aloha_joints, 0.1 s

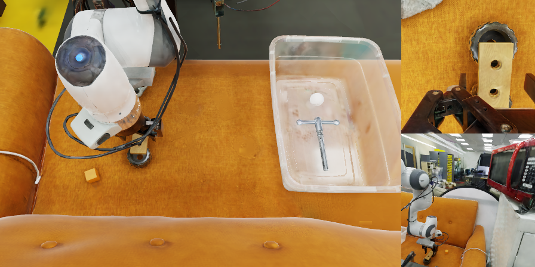R joints -11 75 2 -105 -12 171 3, 455 -53 46, -15 2 -99, 4 100 1, 72. Camera 772 103 674, -46 0 -89, 1 100 0
[-0.184, 1.305, 0.034, -1.831, -0.212, 2.978, 0.052, 0.83]

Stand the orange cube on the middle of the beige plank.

[-0.185, 1.301, 0.035, -1.841, -0.212, 2.984, 0.051, 0.83]
